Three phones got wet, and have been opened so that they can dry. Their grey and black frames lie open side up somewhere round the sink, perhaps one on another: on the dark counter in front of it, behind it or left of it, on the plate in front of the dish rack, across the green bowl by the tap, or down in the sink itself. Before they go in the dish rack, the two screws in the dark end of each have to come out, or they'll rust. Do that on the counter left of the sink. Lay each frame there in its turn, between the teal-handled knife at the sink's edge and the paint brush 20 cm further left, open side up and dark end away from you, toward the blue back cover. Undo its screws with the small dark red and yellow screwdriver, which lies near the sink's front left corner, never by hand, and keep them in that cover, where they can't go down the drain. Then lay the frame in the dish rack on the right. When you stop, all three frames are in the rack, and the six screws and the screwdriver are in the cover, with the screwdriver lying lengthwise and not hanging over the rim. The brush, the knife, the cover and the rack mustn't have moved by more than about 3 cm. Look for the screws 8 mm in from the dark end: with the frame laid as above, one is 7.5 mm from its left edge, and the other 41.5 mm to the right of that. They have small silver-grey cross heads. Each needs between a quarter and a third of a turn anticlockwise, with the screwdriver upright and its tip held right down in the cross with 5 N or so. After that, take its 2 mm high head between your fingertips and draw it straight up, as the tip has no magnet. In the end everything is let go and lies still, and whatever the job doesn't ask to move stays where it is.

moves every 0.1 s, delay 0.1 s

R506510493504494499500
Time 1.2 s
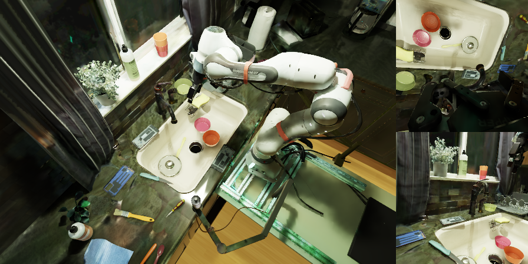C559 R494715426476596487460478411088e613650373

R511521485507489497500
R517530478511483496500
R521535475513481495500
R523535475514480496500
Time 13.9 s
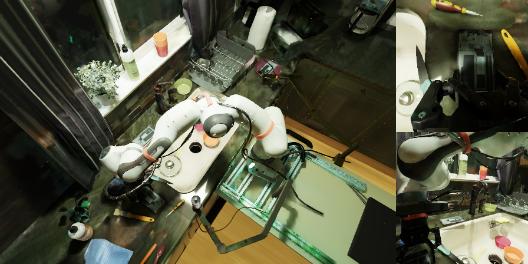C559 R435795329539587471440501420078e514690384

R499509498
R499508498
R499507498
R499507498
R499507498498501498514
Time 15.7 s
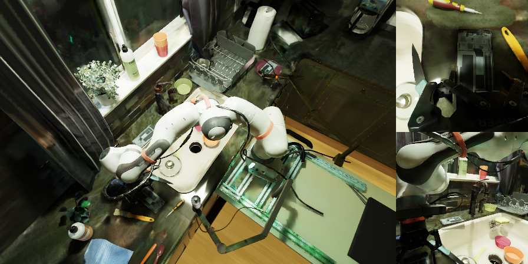C559 R435797328541586469439500421088e514691383

R511469498498514502500
R517472499498521502500
R524481501497526502460
R530488502497528501460
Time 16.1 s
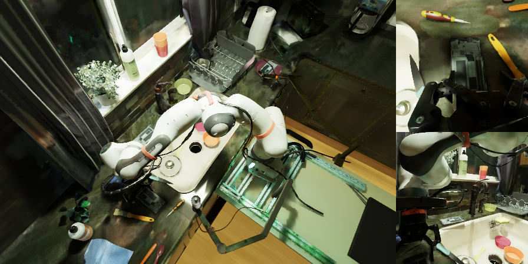C559 R434790325534585459428495431086e517685385

R534492502496529499460
R536493502496529498470
R536493501496529498481
R536493502496528497491
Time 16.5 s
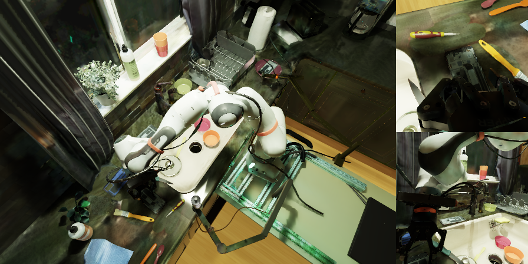C559 R438788324522580444412492453045e524675389

R536493502495528496500
R536493502494527495500
R535494503493526494500
R535496504493525494500
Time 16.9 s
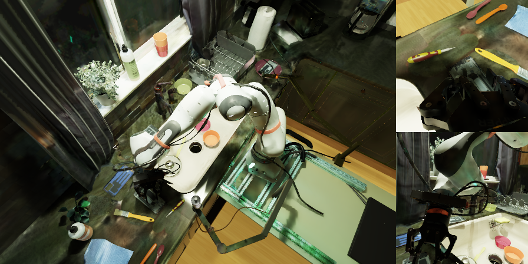C559 R444786321510572431403494479046e530668391

R534497505492524494500
R534499505491523493500
R536500505496524496500
R538501506501525498500
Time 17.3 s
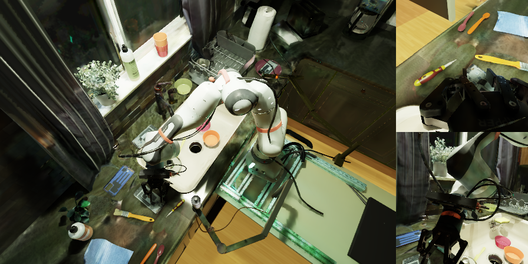C559 R449784320497561421400499504046e536663393

R541502505505526500500
R545502505507526501500
R546504508506526501500
R546506511505526501500
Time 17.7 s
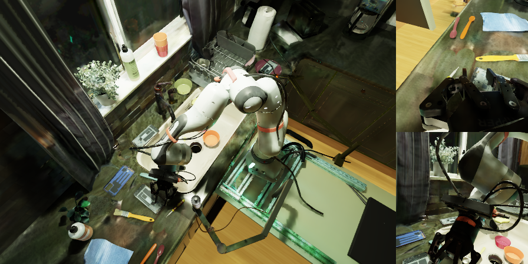C559 R455784316474559424405500531046e542658391

R545507514503525501500
R543509514502524502500
R536508514503517501500
R534507512502514501500
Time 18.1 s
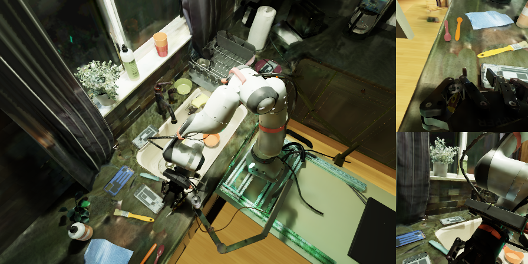C559 R463785317454556432417499555046e548654387

R531505510500512501500
R530504508499511501500
R529505509499509501500
R528505509499508501500
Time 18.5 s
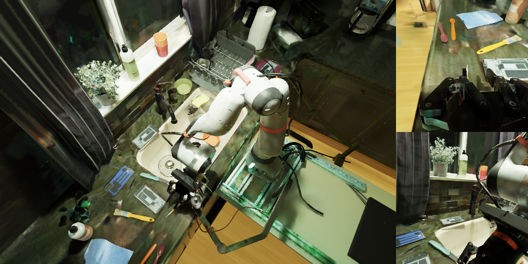C559 R467785316444553436425500566046e551653385

R527505509499508501500
R527506509499507501500
R527506508500506500500
R526506508500505500500
